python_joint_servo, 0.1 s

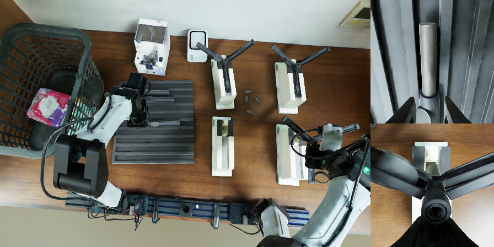R joints -43 64 57 -62 -16 -36, 214 -379 189, 45 -4 -89, -4 -100 3, 19. L joints -9 100 66 -52 0 -104, 314 205 67, 6 -1 -100, 99 9 6, 24. Camera 51 20 897, 30 2 -95, 7 -100 1
right.servo_j([-0.748, 1.114, 0.991, -1.074, -0.276, -0.633])
right.gripper.move(0.019)
left.servo_j([-0.151, 1.744, 1.144, -0.900, -0.008, -1.812])
left.gripper.move(0.024)

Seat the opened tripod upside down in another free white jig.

right.servo_j([-0.749, 1.115, 0.993, -1.075, -0.278, -0.636])
right.gripper.move(0.000)
